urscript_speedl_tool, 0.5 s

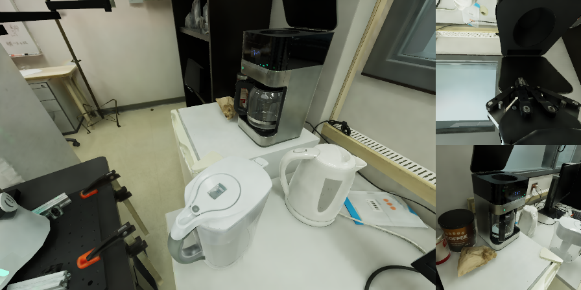R 214 -89 596, 72 62 32, -40 0 91, 0. Camera 414, -1 61 79, 100 2 0

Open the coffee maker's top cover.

speedl(in_tool([-0.062, -0.002, 0.069, -0.01, -0.19, 0.00]), a=5)
rq_move(255)
